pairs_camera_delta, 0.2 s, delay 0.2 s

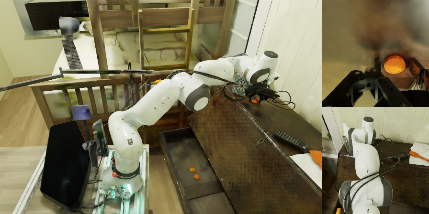R 565 -37 1294, 10 64 76, -91 -25 33, 49. Camera 1015, 0 -80 -60

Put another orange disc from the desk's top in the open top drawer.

position x=+0 y=+2 z=+2 rotation rx=+0.3 ry=-0.1 rz=+0.2 grip=-40
